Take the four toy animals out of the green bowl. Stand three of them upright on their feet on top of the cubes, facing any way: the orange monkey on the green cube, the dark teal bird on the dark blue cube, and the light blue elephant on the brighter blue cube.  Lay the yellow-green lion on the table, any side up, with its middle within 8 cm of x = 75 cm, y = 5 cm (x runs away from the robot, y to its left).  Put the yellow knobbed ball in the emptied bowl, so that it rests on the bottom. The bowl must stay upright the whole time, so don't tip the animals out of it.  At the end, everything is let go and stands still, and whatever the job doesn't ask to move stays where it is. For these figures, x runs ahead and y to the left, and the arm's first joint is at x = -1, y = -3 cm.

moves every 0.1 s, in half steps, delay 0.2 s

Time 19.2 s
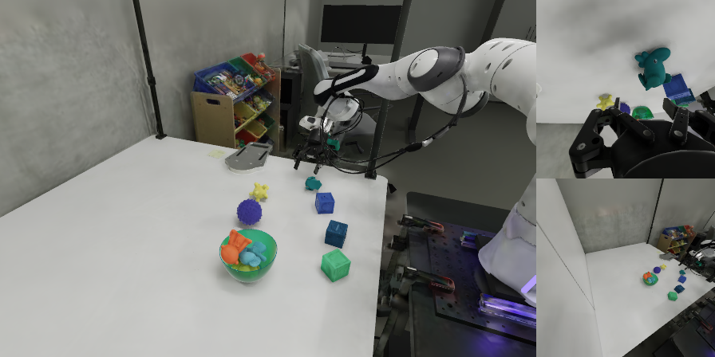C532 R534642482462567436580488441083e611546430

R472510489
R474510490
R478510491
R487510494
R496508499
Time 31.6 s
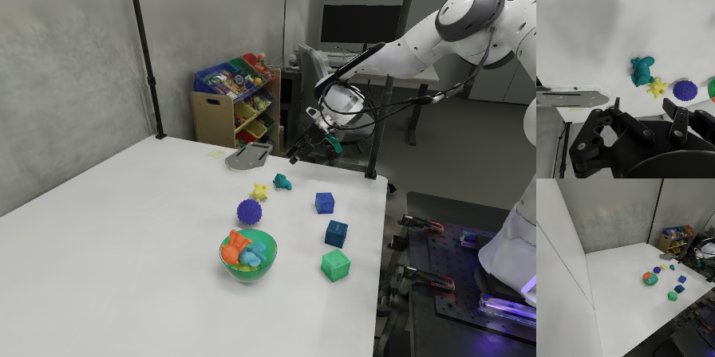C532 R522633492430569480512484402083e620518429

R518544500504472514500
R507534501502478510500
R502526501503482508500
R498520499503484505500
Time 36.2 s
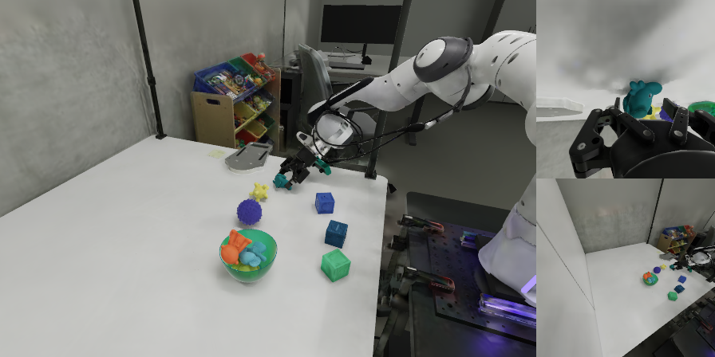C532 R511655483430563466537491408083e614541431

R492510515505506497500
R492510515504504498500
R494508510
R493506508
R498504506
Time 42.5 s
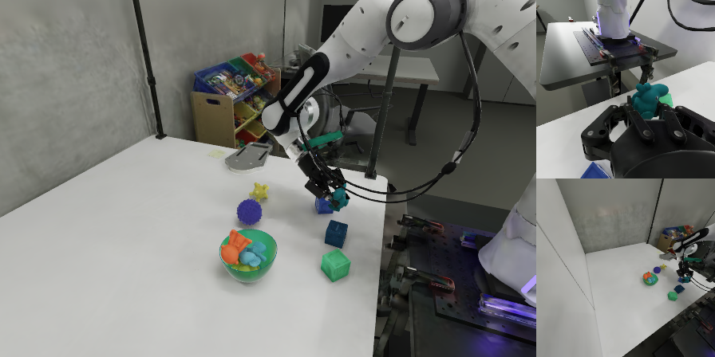C532 R555626411555545429422499438043e576509402

R492534491492504491490
R490530494494504492490
R491528492492504493490
R492528493492502493490
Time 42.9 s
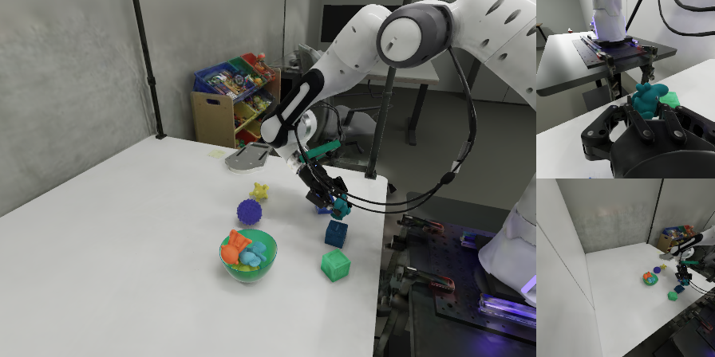C532 R555631410556541428420502440043e574516404

R494528492491502495490
R494528492491502495490
R494526492491502495490
R492520491493502496490
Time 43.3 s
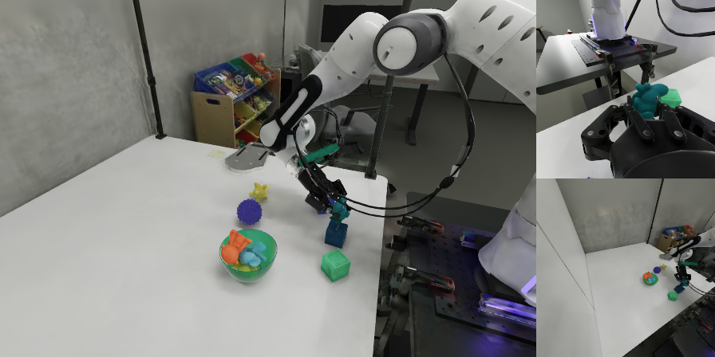C532 R555634410556539427420503440042e573519404

R492514491493502496490
R492510491494502498490
R492508491494502498490
R495506490494502498490
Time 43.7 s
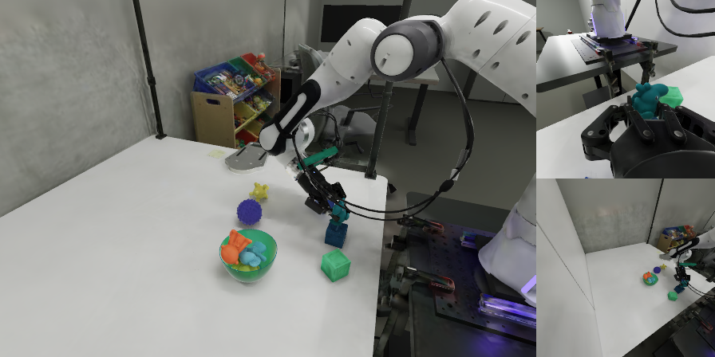C532 R555636410557539427420504440042e573521405

R495506490494502498490
R497508492494502498490
R497508495
R498506496
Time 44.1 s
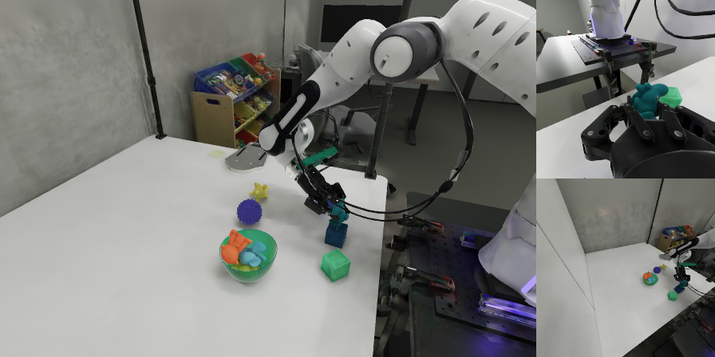C532 R555636410556537426420503440043e573522405

hold
hold
R497496500
R497496500
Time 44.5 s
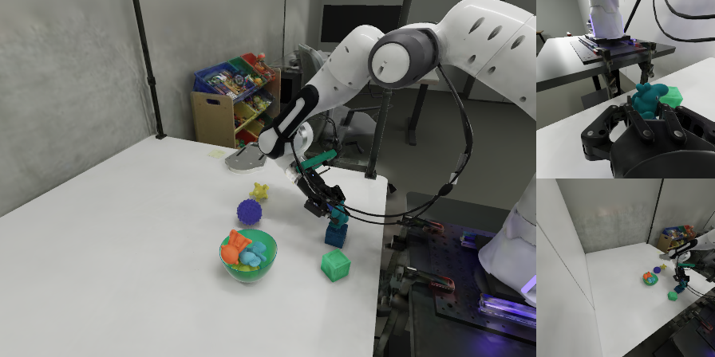C532 R555637409557536426420503440043e572524405

R498496499
hold
hold
hold
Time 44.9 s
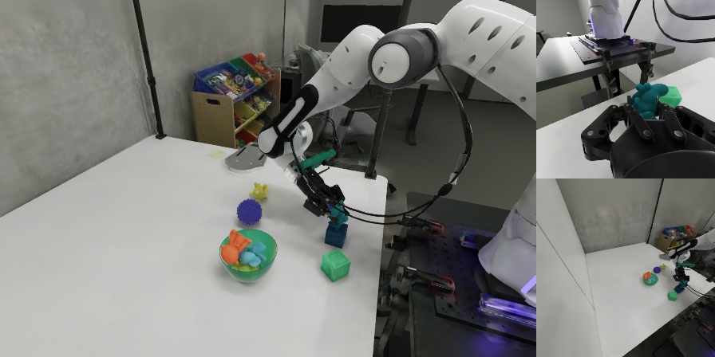C532 R554637409556536426420503441042e572525405

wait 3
R503508500503500500490
R504516501
R504520501506500500490
R504526501
R504532501
R504536501
R503536503
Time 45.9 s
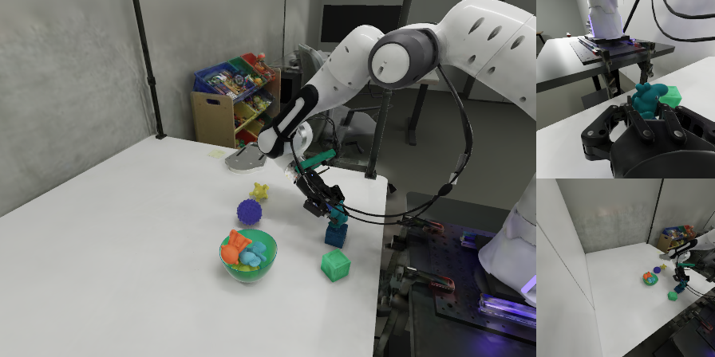C532 R554637409556536426419504441042e572525405

R502536504
R499532504
R498530506
R496526507
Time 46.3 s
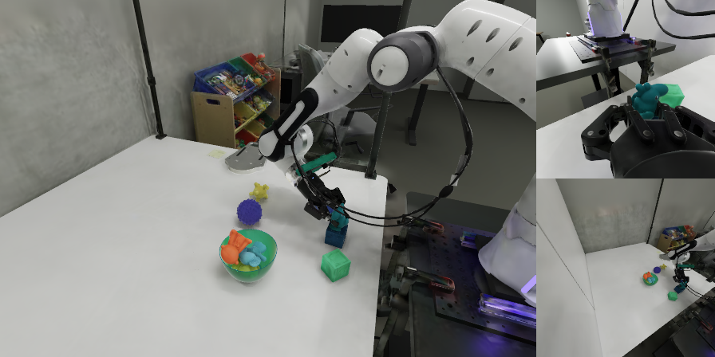C532 R555639408557536426419505441042e572526405

R496524507
R496522507
R496522507
R496518507
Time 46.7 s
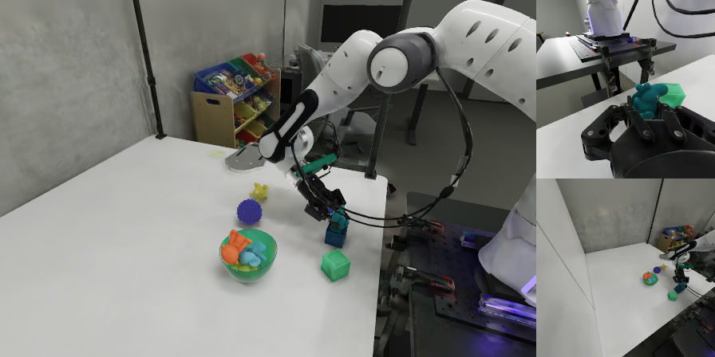C532 R555640408556536426419505441042e572527405

R499512504
R500508503
R500504503
hold
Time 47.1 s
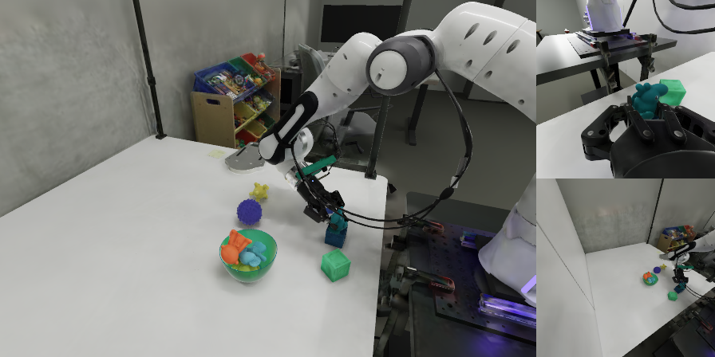C532 R555642409556537426419505441042e572528405

hold
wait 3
R502502501500500500540
R502502501500500500540
R502502501500500500540
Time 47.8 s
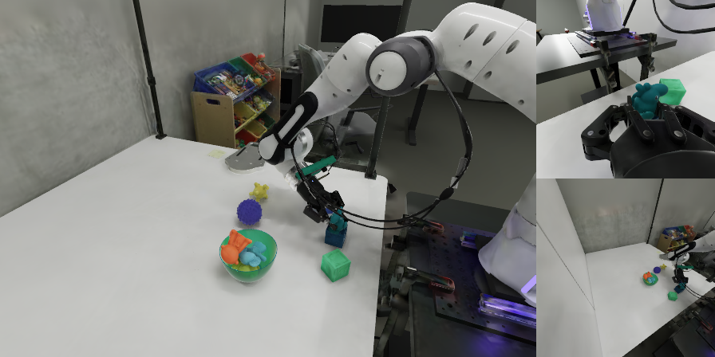C532 R555643409556537426419505441042e572528405

R503498500500500500533
R503496500498500499524
R503496500498500499515
R487484521498500499506
